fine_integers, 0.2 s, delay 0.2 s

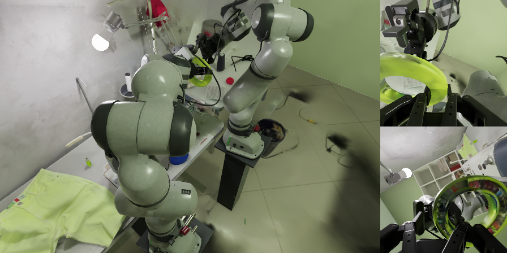R 273 -312 428, 4 100 0, -43 2 -90, 64. L 192 -280 395, -25 -84 -48, -90 3 43, 33. Camera -279 510 1064, 39 -53 -75, -81 -58 0
27303,-31165,42805,-15325,3778,3152,6447,19200,-27954,39497,16398,-13150,4754,3320

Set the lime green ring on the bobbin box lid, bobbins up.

27332,-29912,42810,-15304,3788,3129,6405,19211,-27948,39500,16406,-13147,4749,40
